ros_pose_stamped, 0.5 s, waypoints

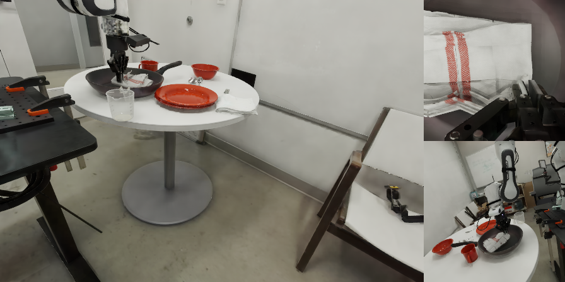R 461 64 59, -2 1 -100, -84 -54 1, 9. Camera 15 -763 336, 69 50 -52, 64 -76 11
pose: {position: {x: 0.4606, y: 0.0636, z: 0.0592}, orientation: {x: 0.878, y: -0.479, z: -0.013, w: 0.001}}
gripper: {position: 0.0086}

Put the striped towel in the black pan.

pose: {position: {x: 0.4542, y: 0.0537, z: 0.0488}, orientation: {x: 0.885, y: -0.465, z: 0.001, w: 0.001}}
gripper: {position: 0.0004}
